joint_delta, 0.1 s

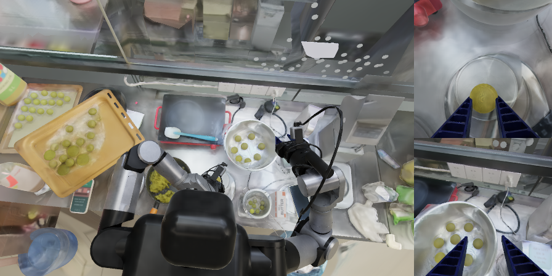R joints -18 -48 -28 -131 -60 91 -82, 439 -321 309, 77 22 -60, 27 -96 0, 49. L joints -97 22 -104 -119 39 70 -19, 283 -78 68, 45 -26 -85, -50 -87 0, 32. Camera 73 -32 1195, 35 2 -94, 9 -100 2

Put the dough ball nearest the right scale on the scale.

R500500500500500500500499 L501498499500498500498498
